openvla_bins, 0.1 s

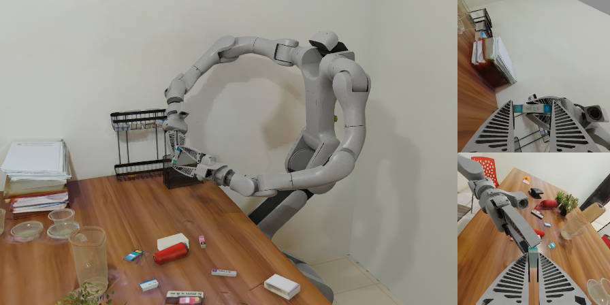R -210 6 1935, 7 83 -55, -85 -24 -46, 15. L -200 16 1916, -83 -33 45, 32 -94 -10, 70. Camera 932, 0 -94 -34

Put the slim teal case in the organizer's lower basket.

128 128 128 128 128 128 23 128 128 128 128 128 128 186
